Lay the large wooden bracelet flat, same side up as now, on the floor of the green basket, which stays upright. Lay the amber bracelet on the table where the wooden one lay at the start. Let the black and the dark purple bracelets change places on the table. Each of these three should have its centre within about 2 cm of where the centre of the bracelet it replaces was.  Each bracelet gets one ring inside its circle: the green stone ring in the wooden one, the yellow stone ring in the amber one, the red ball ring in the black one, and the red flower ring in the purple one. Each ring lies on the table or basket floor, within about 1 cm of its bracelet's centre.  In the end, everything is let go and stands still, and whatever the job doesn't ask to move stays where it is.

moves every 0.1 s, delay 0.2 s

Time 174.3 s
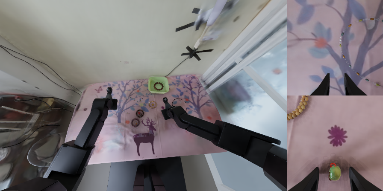C560 R543648294491596527594499535041e611583248 L447633306500593537600500499020e419598216

R501499501500500500473
R501499501500500500488
R501499501500500500488
R501499501500500500488
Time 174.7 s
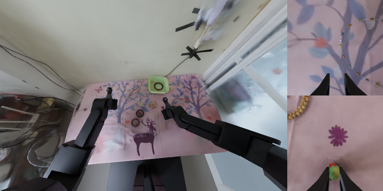C560 R543648294491596527594499535013e612583248 L447633306500593537600500499020e419598216

R501491501
R500483501
R499467504
R497454507
R494450529505500501490
R492455542505501502490
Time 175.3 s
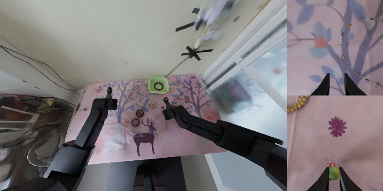C560 R544643292492597522594500533013e612581249 L447633306500593537600500499020e419598216

R491471561504503501490
R488484571503505501490
R491495582502507500490
R494498586501508499490
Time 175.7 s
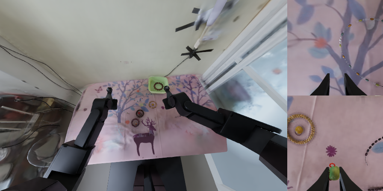C560 R541630308491596525595500531013e610577260 L447633306500593537600500499020e419598216

R497498586502509498490
R496497580501508499490
R499505563500507499490
R502510552501507498490
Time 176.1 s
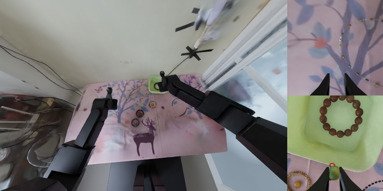C560 R537629339493596527597501524013e597575276 L447633306500593537600500499020e419598216

R503520529500504498490
R502525515
R503525506
R502523502
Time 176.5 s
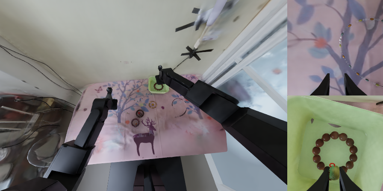C560 R536635356495596528598499519013e587572285 L447633306500593537600500499020e419598216

R500512501
R498507499
R497502499
R496502498
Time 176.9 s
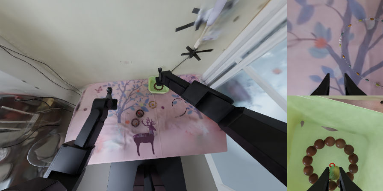C560 R537641357497596529598498517013e584573285 L447633306500593537600500499020e419598216

R497501498
R497501498
R496501498
R497501499
R497500499
R498500499
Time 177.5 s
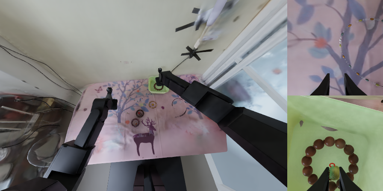C560 R537642357497596528598498517013e583573285 L447633306500593537600500499020e419598216

hold
hold
hold
hold
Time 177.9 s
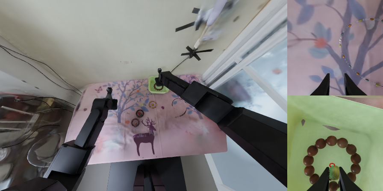C560 R537642357496596528598499518013e583574285 L447633306500593537600500499020e419598216

R499501501
R498504501
R498510501
R500514500
R502513499
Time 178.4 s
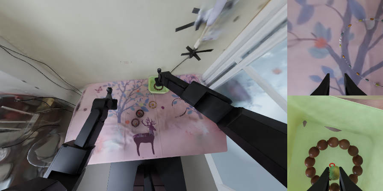C560 R536643358496596529598499518013e582574285 L447633306500593537600500499020e419598216

R503511498
R503506499
R502503499
hold
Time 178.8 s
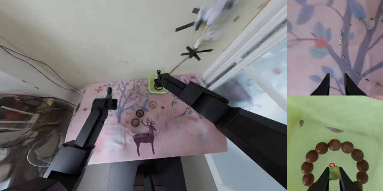C560 R536647358496596529598499518013e580574285 L447633306500593537600500499020e419598216

hold
hold
hold
hold
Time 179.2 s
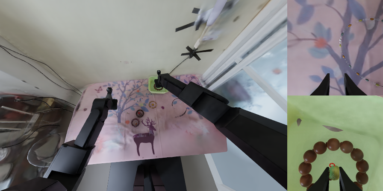C560 R536647357496596528598499518013e580575285 L447633306500593537600500499020e419598216

R500500500500500500521
R500499500500500500521
R500499500499500500517
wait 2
R500498501
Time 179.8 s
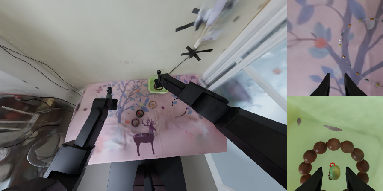C560 R536648357496596528598499518032e580575285 L447633306500593537600500499020e419598216

R500498501
R502490502
R503482502
R504467502
R507455502503499500500
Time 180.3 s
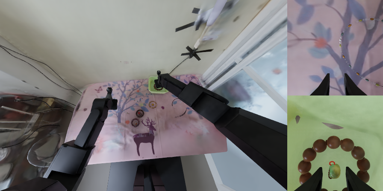C560 R536647356496597526598499517032e581574285 L447633306500593537600500499020e419598216

R518454499506498501500
R527457494508497501500
R541473484508497501500
R546489475507496501500
